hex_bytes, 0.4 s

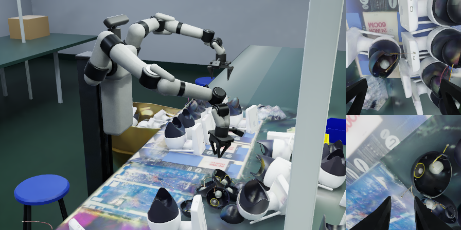R 190 738 1544, -10 99 6, 50 10 -86, 28. L 261 565 2153, 0 100 0, -93 0 37, 88. Camera 869, 0 34 94, 100 0 0

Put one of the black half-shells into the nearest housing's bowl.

7CF8EF8018277D7883AF5800800800800800800016
